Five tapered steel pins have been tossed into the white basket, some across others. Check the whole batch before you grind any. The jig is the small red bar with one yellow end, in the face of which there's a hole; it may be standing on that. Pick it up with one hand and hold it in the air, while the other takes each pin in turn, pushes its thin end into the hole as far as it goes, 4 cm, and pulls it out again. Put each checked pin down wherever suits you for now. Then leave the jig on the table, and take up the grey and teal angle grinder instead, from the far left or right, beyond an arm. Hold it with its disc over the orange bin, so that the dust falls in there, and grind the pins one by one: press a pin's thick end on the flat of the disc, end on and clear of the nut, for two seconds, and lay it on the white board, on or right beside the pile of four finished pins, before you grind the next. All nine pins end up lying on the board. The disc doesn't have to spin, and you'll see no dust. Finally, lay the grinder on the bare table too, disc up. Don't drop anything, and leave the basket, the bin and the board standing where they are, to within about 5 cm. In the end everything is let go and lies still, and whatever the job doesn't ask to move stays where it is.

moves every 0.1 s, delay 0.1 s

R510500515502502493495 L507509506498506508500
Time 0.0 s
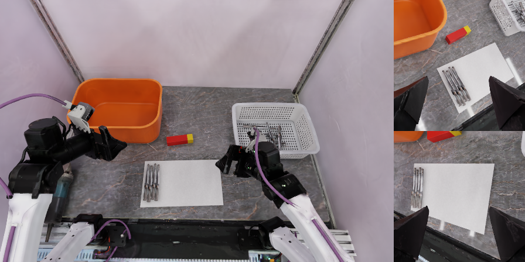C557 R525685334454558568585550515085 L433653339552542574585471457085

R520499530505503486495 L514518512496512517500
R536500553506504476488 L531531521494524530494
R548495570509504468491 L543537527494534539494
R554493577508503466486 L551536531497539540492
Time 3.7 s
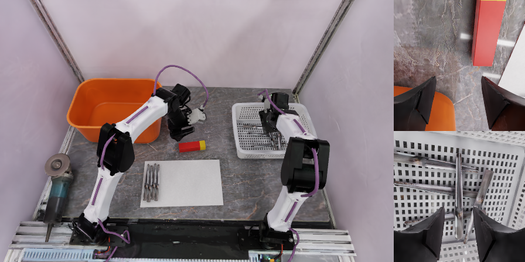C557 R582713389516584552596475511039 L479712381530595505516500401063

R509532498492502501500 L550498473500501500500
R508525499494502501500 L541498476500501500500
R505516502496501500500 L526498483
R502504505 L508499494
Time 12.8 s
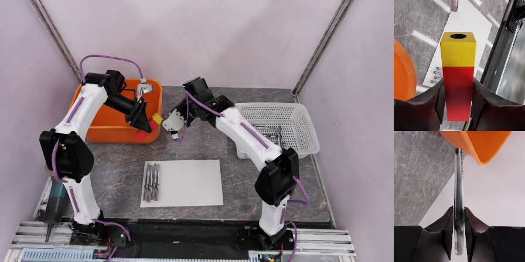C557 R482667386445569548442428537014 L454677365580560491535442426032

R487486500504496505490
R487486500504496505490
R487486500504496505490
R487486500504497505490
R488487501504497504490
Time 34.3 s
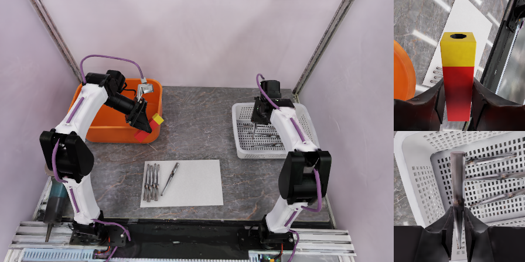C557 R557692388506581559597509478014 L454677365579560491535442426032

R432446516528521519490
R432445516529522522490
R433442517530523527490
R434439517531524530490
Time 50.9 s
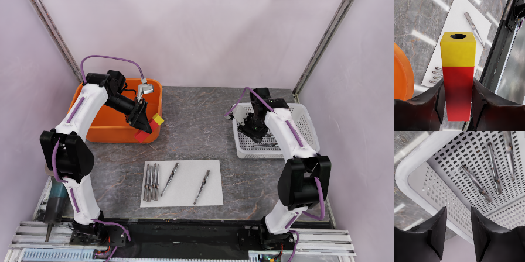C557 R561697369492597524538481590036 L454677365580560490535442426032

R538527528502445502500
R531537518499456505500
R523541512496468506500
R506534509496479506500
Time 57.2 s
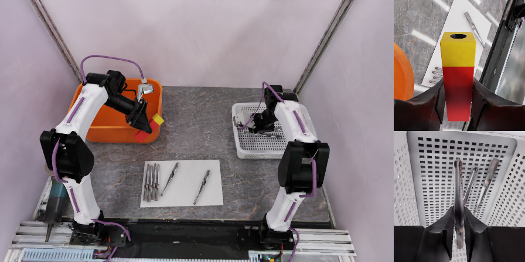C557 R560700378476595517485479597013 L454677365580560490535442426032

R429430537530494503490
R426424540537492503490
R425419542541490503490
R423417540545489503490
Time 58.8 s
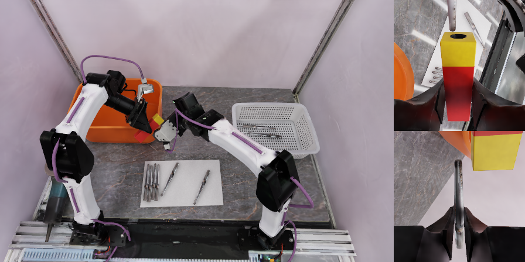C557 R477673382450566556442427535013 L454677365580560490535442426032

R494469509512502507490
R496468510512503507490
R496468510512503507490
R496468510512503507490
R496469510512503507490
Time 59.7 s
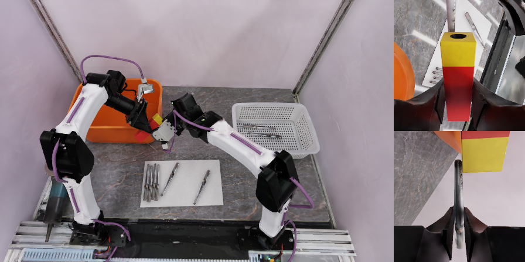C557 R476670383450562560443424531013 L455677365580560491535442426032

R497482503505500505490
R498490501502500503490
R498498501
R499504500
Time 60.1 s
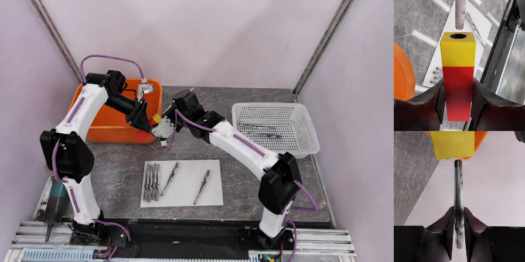C557 R476664384447556564447419526013 L455677365580560491535442426032

R499505499
R499505499
R499504500
R500504500
R500504500
R499504500
R499503500
R499502501
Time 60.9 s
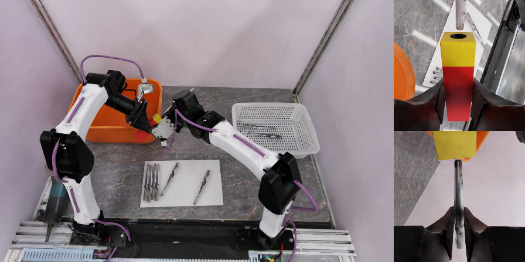C557 R476665384448557564446420527013 L455677365580560491535442426032

R499501501
R499502501
R499503501
R499504501
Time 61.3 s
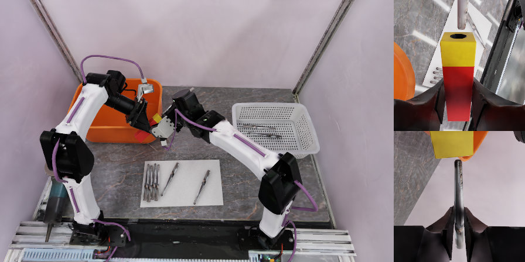C557 R476664384448556564447420527013 L455677365580560491535442426032

R500504501
hold
hold
hold
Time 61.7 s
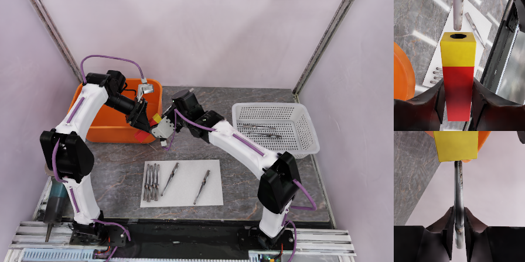C557 R476665384448557563446420527013 L455677365580560491535442426032

hold
R500500499
R500501498
R497502496500499500490
R494503494500498499490
R494503494
R495503496
R498503498
R499503499
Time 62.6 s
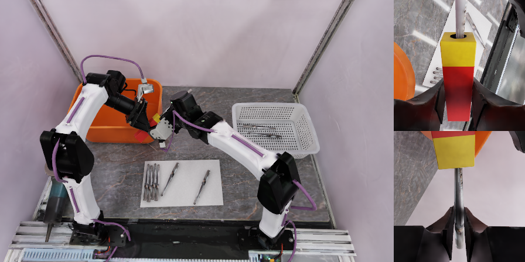C557 R474665383447557563446420527013 L455677365580560491535442426032

R500503499
R500503499
R500503499
R500503499
R500503499
R500503499
R500503499
R500503499
R500503499
R500503500
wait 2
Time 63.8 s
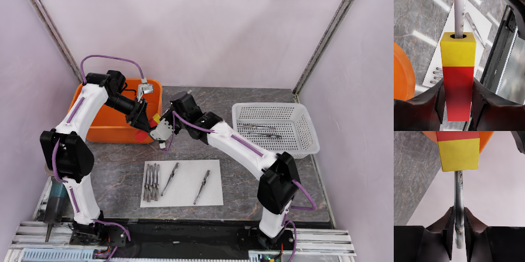C557 R474666382447558562445421527013 L455677365580560491535442426032

R493502496500498500490
R487504492500496500490
R487504492500497500490
R491504495
R496502500
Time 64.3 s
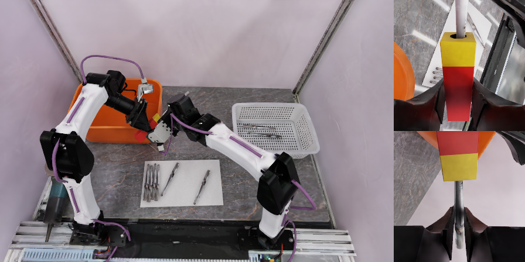C557 R472667380446558561444421526013 L455677365580560491535442426032

R499501502
R499501502
R499501502
R499501502
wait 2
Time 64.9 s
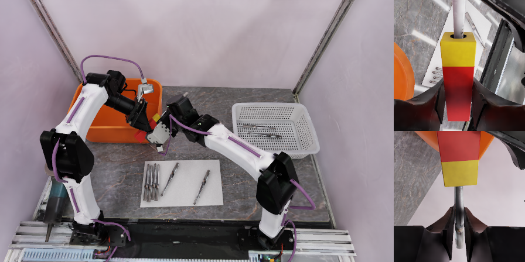C557 R471668380446558561444421526013 L454677365580560490535442426032

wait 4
R495501496499498499490
R489504492499497499490
R485505490499496499490
R484506488499496499490
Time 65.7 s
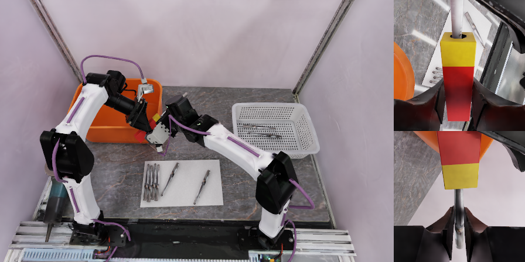C557 R470668380445558560444421525013 L454677365579560491535442426032

R488503492499497499490
R494501496
R498499499
hold
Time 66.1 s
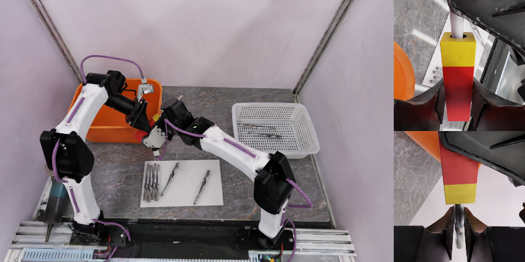C557 R466670377444559558443422524013 L454677365579560491535442426032

hold
R509495507500502500490
R520491514501505501490
R530487521501507501490
R539483526502510502490
R546482527501510501490
R549483525500509500490 L500498498
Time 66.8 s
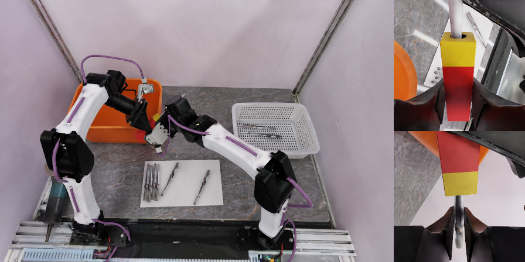C557 R470669381445558560445421526013 L454678366579560491535443426032

R548487517496506498490 L500497497
R546491509493503496490 L500497497
R531502484487497495490 L501497498
R516512463482491495490 L501497498
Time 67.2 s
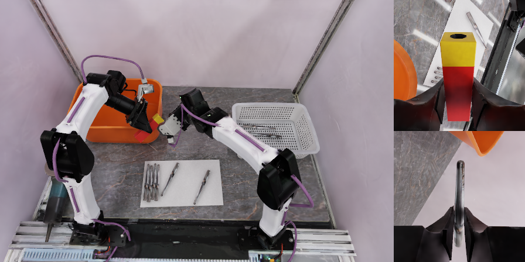C557 R483671388452563561445424535013 L454678365579561491535443426032

R505526442477487493490 L501497499
R500535429474485491490 L501497500
R496543421472484489490 L500497500
R495551416471484487490 L500498500
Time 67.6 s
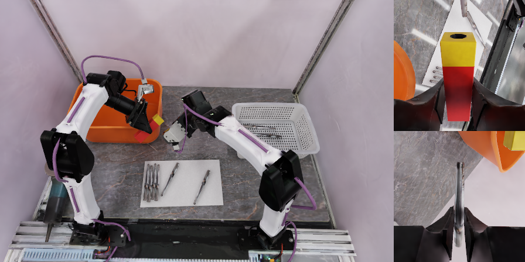C557 R484679377452576543437435543013 L454678365579560490535442427032

R497553415470484485490 L500498501
R498554416470485484490 L501498501
R500555417470486482490
R501561417470486479490
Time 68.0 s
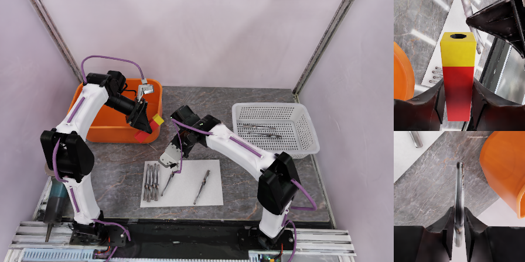C557 R479691356456588517423453543013 L454678365579560490535441427032

R501564422472487478490
R502562427475488478490
R507559446479493479490
R512556462482497481490
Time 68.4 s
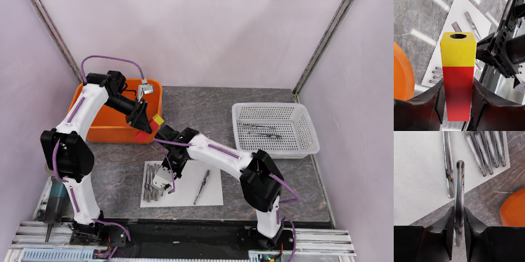C557 R473708338470595493411475537013 L454677365579560490535441427032

R517546477485500483490
R518534485488502486490
R515516487491502490490
R512503489493502494490
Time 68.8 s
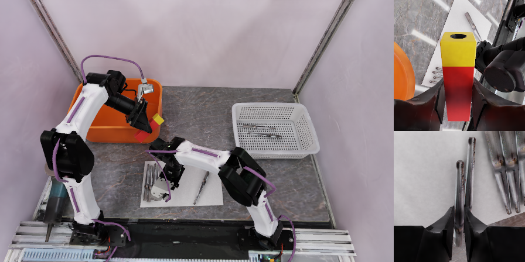C557 R473723333483597482407490536013 L454677365580560490535442427032

R511496490494502495490
R512496489494502495490
R513496489494502495490
R514497488494502495490
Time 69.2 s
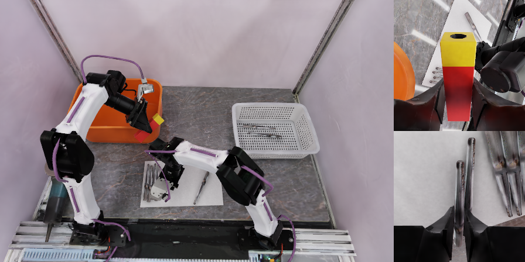C557 R473724333483597482407491536013 L454677365580560490535442427032

R513497489494502495490
R511498490495501496490
R509497493497501497490
R506498496
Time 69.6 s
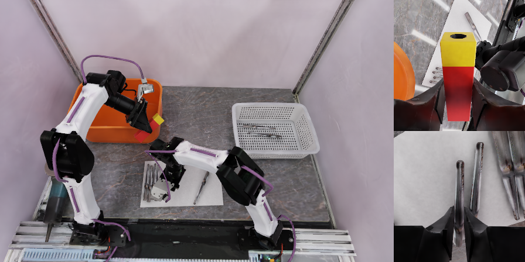C557 R475724331486597478408495538013 L454677365580560490535442427032

R503498498
R502498500
R501498500
R500498500
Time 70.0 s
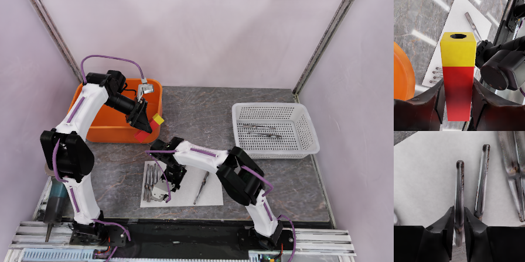C557 R476724330487597477408497539013 L454677365580560490535442426032

R500498501
R500498501
R500498500
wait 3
R501502500
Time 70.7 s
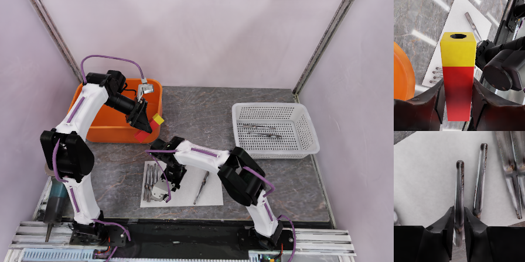C557 R476723330486597478408496539013 L454677365580560490535442426032

R501503500
R500502500
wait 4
R500507501499499499490
R500512500498499497490
R500515500498500496490
R500518501497500496490
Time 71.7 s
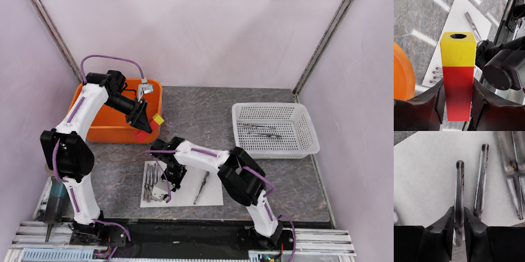C557 R476723330487597478408496539013 L454677365580560490535442426032

R500517501497500496490
R499513501498500497490
R498509502
R498508502
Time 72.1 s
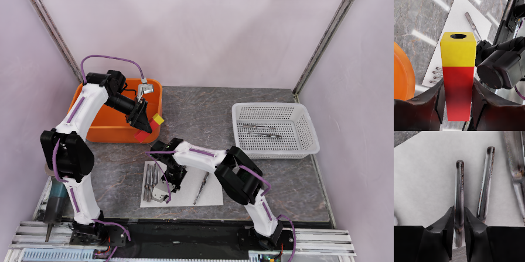C557 R477726329489596476408499539013 L454677365580560490535442426032

R498508502499500498514
R498507502499500499513
R498507502499500499512
R500505500
R500503500
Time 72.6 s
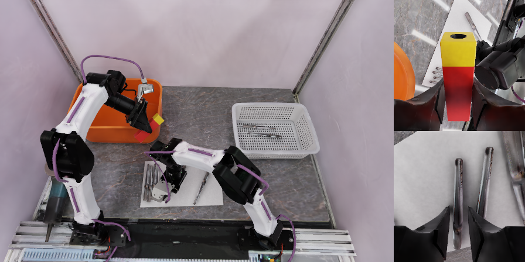C557 R476727330489596476408500539025 L454677365580560490535442426032

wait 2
R501492500501500501500
R502482500503500503500
R519465508506503501500
R536449516510506499500
R554439528512512497500
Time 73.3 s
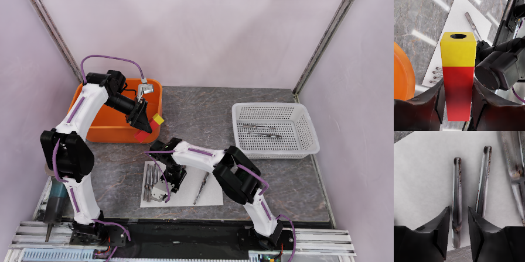C557 R476725331489597477408498539025 L454677365580560490535442426032

R569440537512517495500
R577450538510521492500
R581460535508523491500
R581465530506524491505
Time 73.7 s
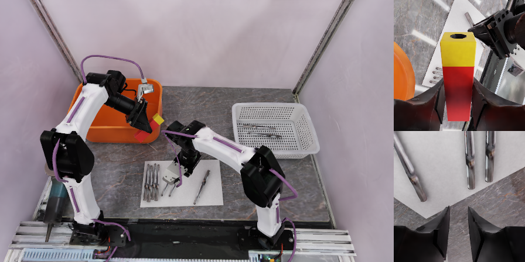C557 R492707343486599491416493553025 L454677365580560490535442426032

R581464528506525493505
R580466528506527496505
R579467529505529498500
R575472533505531502500
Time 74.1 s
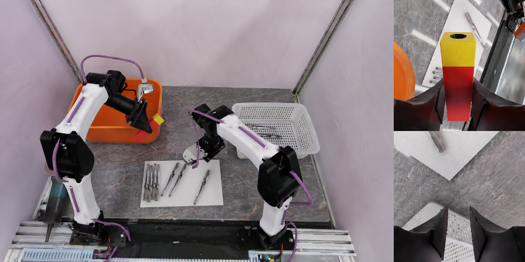C557 R516699355489599499432494573030 L454677365580560490535442426032

R572476536505533505500
R568484541505533509500
R564492544504533512500
R559505549503531516506
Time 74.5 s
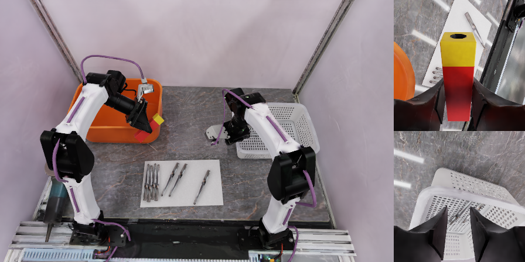C557 R540694367486599507462488592031 L454677365580560490535442426032

R555517553502529518506
R554528551502526518506
R554531549503524517500
R545535538500519513500
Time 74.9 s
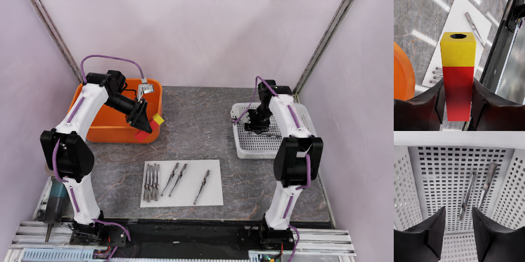C557 R561701381476596512495486599037 L455677365580560490535442426032

R536538529498515509500
R518533518497509506500
R504526510497504504500
R497510506499502503500
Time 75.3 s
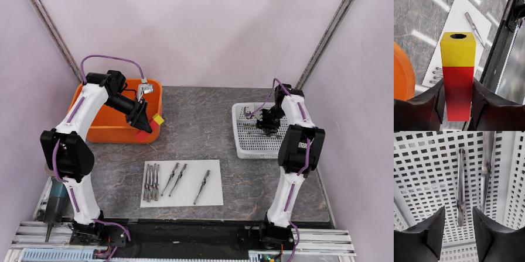C557 R574715388471595511512492599038 L455677365580560490535442426032

R497498507502501502500
R497493506503501502500
R497493505503501502500
R497495504502501502500
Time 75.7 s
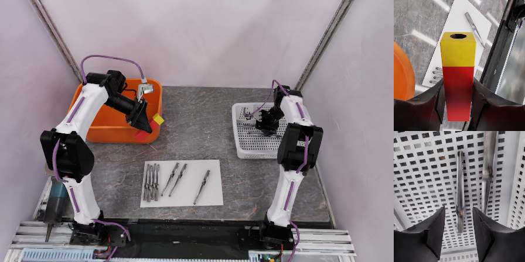C557 R574718389470595510512493599038 L455677365580560490535442426032

R497495503
R498495503
R498496502
R499496501
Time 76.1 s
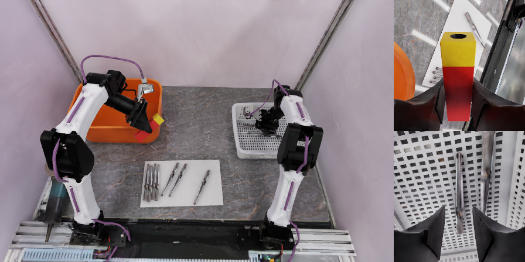C557 R574717389469594511513493599038 L455677365580560490535442426032

R500497501
R500497501
R500497501
R501498500
R500498500
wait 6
R501508501498500500500
R502518502496500500500
R502526502494500500500
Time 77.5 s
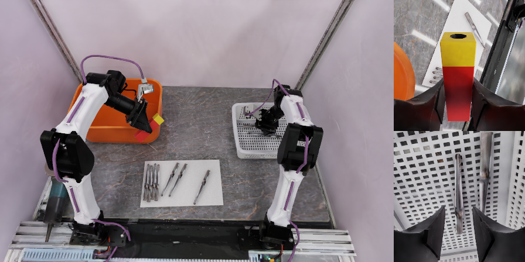C557 R574717390468594512513492599038 L455677365580560490535442426032

R501535501492500501500
R501538497491500501500
R501534496492500501500
R501522497494500500500
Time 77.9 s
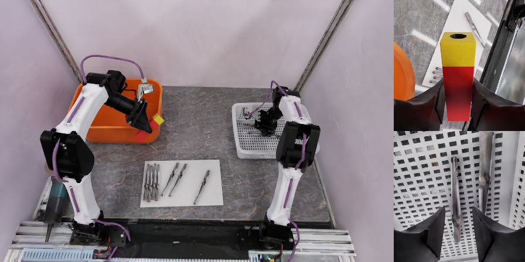C557 R574723391468594508513496599038 L455677365580560490535442426032

R501515498496500500500
R501513499497500500500
R501513497496500500500
R501514496496500500500
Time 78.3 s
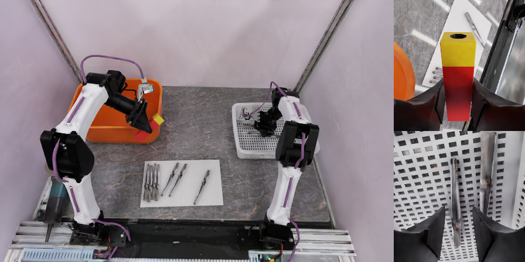C557 R574724391467594507513497599038 L455677365580560490535442426032

R501513496496500500500
R501513496496500500500
R501509496
R501504498
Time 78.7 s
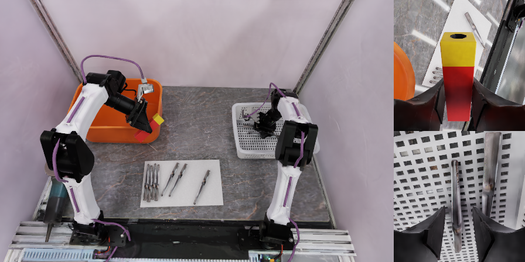C557 R574727391467594505513499599038 L455677365580560490535442426032

hold
hold
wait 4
R501500499500500500462
R501500499500500500462
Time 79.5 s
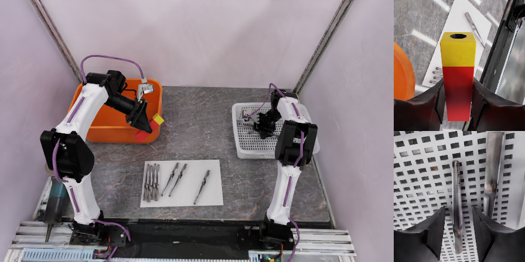C557 R574727391467594504513500599031 L455677365580560490535442426032

R500500499500499500476
R500500500500499500488
R499500500500499500488
R500500500500499500488
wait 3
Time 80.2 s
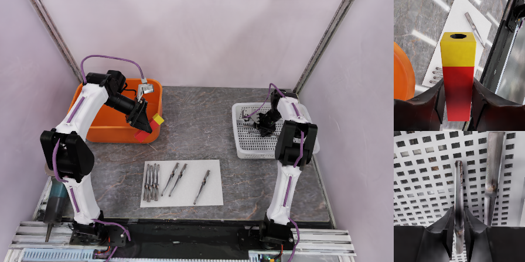C557 R574727391467594504513500599012 L455677365580560490535442426032

hold
R500485501504500499490
R500470501507500499490
R492445497511498498490
R484420493515497498490
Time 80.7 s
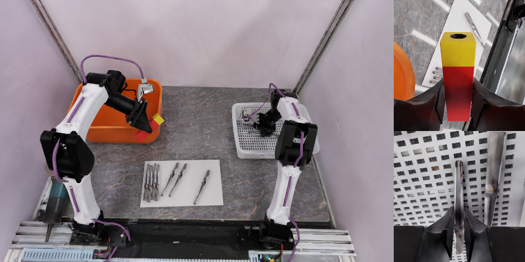C557 R574726390467594504513500599012 L455677365580560490535442426032

R466404497519492498490
R448402503521487498490
R432416508522483497490
R426427513523481497490
